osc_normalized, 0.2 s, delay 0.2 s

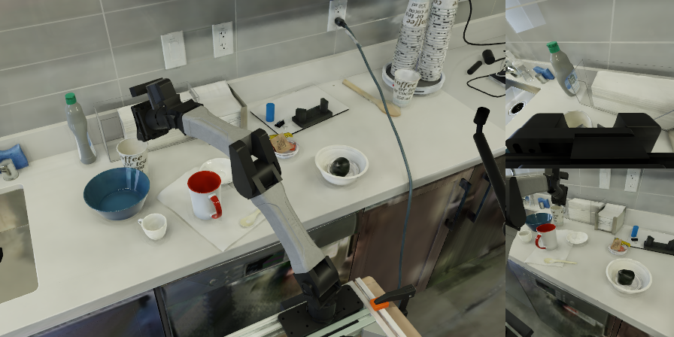R 616 222 131, 80 36 -48, 35 -93 -12, 28. Camera -475 401 921, 68 -33 -65, -44 -90 -1

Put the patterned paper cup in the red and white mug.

[0.001, 0.000, -0.003, 0.000, 0.000, 0.000, 0.24]
